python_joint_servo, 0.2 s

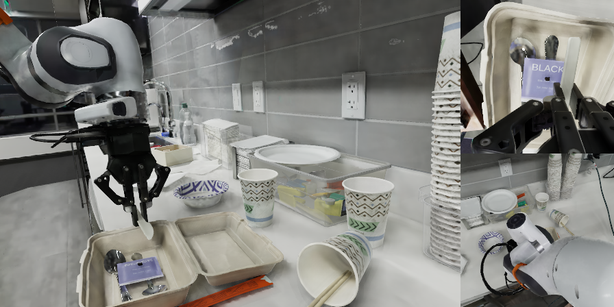R joints -15 -20 15 -159 -11 136 108, 351 -46 88, -8 -21 -97, 98 -20 -4, 13. Camera 151 -544 307, 63 75 -21, 75 -66 -7
arm.servo_j([-0.270, -0.352, 0.265, -2.783, -0.195, 2.374, 1.887])
arm.gripper.move(0.013)

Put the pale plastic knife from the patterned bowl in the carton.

arm.servo_j([-0.316, -0.424, 0.275, -2.830, -0.221, 2.336, 2.014])
arm.gripper.move(0.000)
